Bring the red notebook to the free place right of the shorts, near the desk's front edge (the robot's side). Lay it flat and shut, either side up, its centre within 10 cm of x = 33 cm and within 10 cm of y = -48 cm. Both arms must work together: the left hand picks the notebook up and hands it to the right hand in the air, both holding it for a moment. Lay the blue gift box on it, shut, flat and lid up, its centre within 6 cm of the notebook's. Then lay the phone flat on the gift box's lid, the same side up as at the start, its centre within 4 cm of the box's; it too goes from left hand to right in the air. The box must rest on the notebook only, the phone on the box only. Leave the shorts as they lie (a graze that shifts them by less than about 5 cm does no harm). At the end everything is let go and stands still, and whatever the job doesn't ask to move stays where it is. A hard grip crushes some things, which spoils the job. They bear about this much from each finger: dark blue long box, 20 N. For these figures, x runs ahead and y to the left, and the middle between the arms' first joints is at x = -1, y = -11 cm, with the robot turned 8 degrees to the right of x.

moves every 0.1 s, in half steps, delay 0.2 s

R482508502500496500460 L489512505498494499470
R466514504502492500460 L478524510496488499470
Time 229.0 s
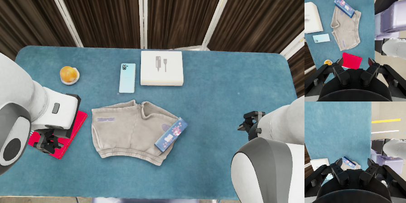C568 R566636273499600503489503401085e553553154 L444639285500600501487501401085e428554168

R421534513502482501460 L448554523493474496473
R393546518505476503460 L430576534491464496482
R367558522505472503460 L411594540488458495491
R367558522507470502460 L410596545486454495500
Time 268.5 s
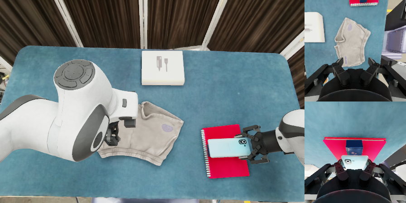C568 R593701283441581497506500400071e602562209 L478658293508600500501500400085e435546192

R498508500
hold
hold
hold
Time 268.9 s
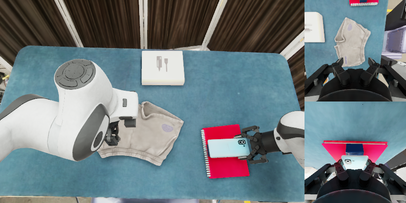C568 R593703283441581497506500400071e604564210 L478658294508600500501500400085e435546192

hold
hold
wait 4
R498500500500500500515
R498498500500500500515
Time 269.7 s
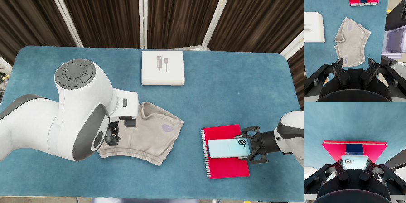C568 R593703283441581496506500400071e603564210 L478658294508600500501500400085e435546192

R506488501500500500515
R515478501500500500507
R523458501501500498500
R523446501501500496500
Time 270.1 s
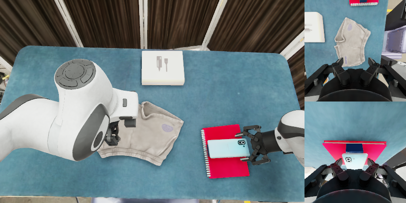C568 R594701283442581496506499400085e601562209 L478658294508600500501500400085e435546192

R516422500502500483500
R508404500502500475500
R499398496503500468500
R494404493501500471500
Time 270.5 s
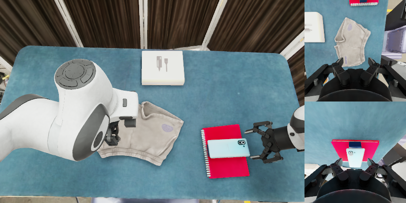C568 R599686284451587497506500400085e586555207 L478658294508600500501500400085e435546192

R499438496502500481500
R501462496502500489500
R503492495
R503500495
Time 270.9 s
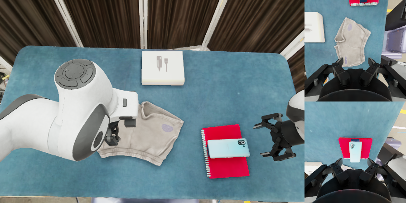C568 R598671284465594497506499400085e559547206 L478658294508600500501500400085e435546192

R499504496
hold
hold
hold
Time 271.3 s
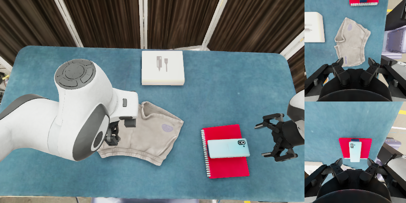C568 R598671283466594498506500400085e557547205 L478658294508600500501500400085e435546192

hold
hold
hold
hold
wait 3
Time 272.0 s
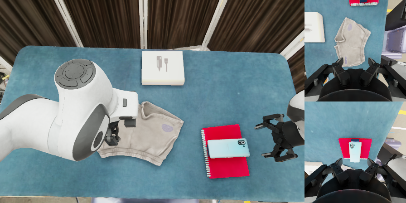C568 R598671283466594498506500400085e557547205 L478658294508600500501500400085e435546192

hold
hold
hold
hold
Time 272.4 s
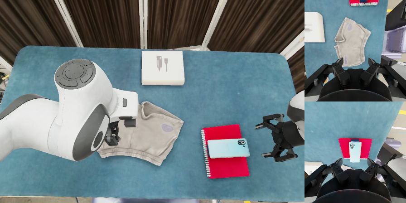C568 R598671283466594498506500400085e557547205 L478658294508600500501500400085e435546192

hold
hold
hold
hold
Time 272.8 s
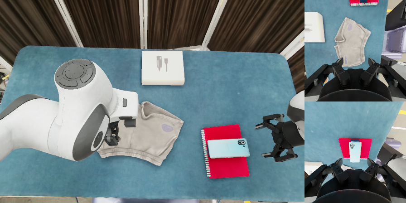C568 R598671283466594498506500400085e557547205 L478658294508600500501500400085e435546192

done
